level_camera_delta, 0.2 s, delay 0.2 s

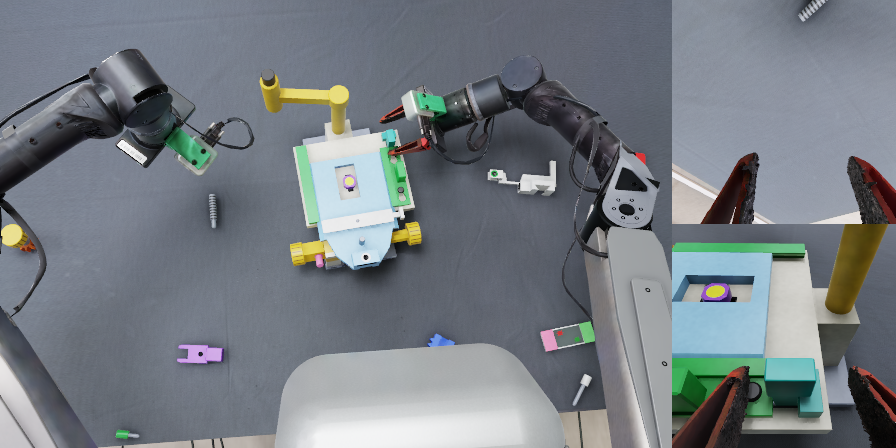R 99 928 407, -86 48 -16, -18 1 98, 52. L -257 807 351, -15 98 17, -59 5 -81, 51. Camera 1035, 0 97 26, 100 0 0

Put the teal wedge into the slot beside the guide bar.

R502499496500498500504 L500500500500500500499
